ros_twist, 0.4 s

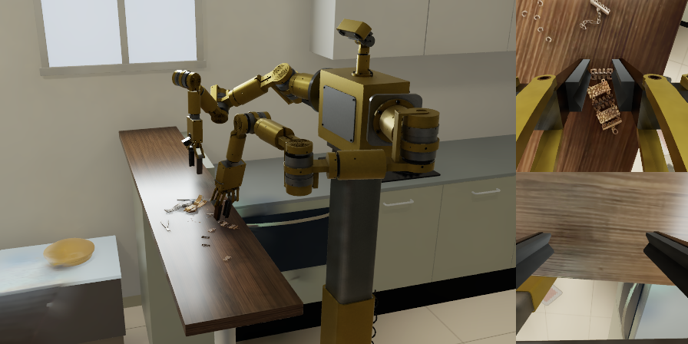R 433 -454 44, 2 1 -100, 5 -100 -1, 91. L 448 -35 30, 9 -33 -94, -97 -26 0, 23. Camera 946 1674 835, -33 -88 -34, -94 35 0

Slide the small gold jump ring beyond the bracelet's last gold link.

right_twist: {linear: {x: 0.000, y: 0.000, z: 0.000}, angular: {x: 0.00, y: 0.00, z: 0.00}}
right_gripper: {position: 0.091}
left_twist: {linear: {x: 0.031, y: -0.009, z: -0.004}, angular: {x: -0.03, y: -0.02, z: 0.11}}
left_gripper: {position: 0.024}
